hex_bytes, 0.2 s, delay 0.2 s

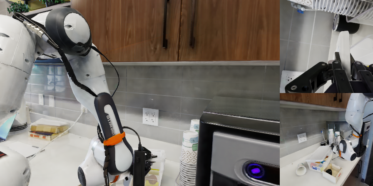R 74 384 734, 76 12 64, 1 98 -20, 14. Camera 545, 0 11 99, 100 -3 0

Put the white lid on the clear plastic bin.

7FE7FB804800800800FF7
